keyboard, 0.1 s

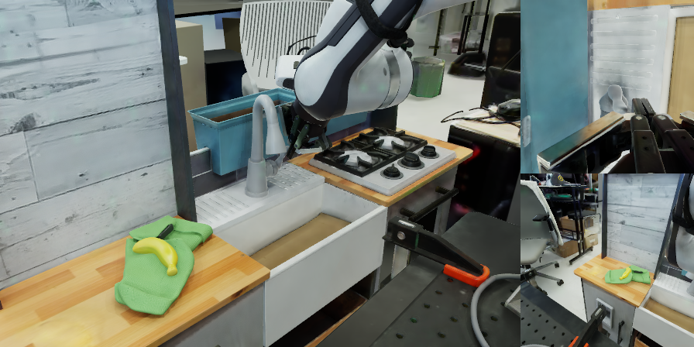R 67 368 866, -25 88 40, 62 46 -63, 0. Camera 459, 0 43 90, 100 0 0

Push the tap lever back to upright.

> a5 r2 w5
